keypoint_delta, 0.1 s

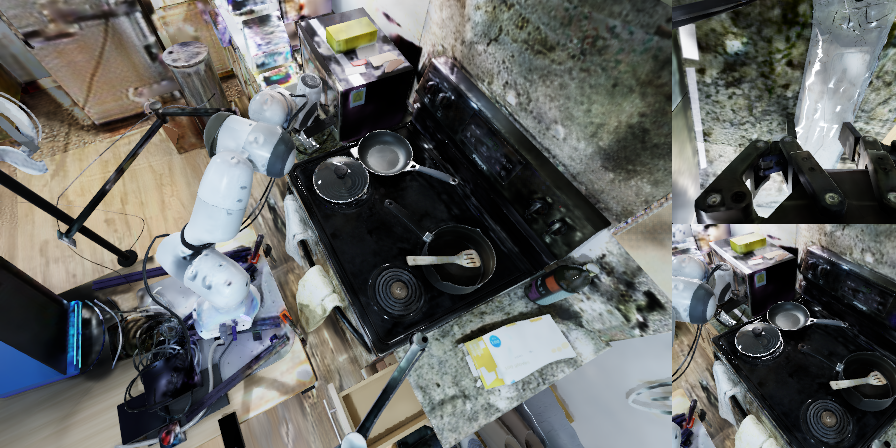R -144 1028 994, -18 95 26, -80 2 -60, 45. Camera 1045, 0 89 46, 100 0 0

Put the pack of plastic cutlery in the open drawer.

R518442470464497487527495537
